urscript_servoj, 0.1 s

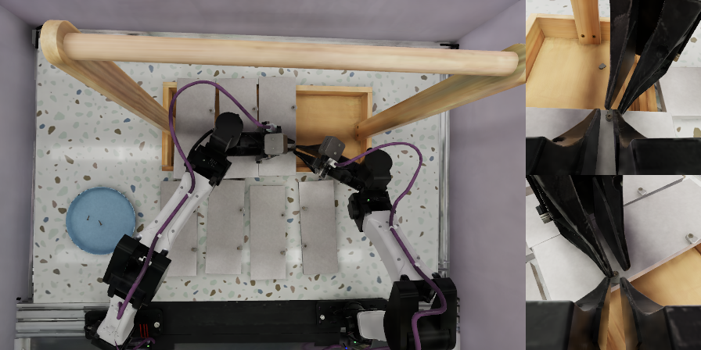R joints 1 111 54 32 -56 -20, 442 -156 86, 48 84 -24, 86 -50 -3, 9. L joints -32 143 107 15 56 16, 454 -134 91, 1 -98 -20, -100 -2 4, 15. Camera 378 -20 900, 1 -6 -100, -2 -100 5
servoj([0.0238, 1.9406, 0.9415, 0.5577, -0.9762, -0.3481]) # right
rq_move(229) # right
servoj([-0.5528, 2.4918, 1.8622, 0.2594, 0.9728, 0.2720]) # left
rq_move(212) # left

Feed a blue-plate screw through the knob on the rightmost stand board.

rq_move(243) # right
servoj([-0.5410, 2.4629, 1.8495, 0.2327, 0.9889, 0.2791]) # left
rq_move(198) # left
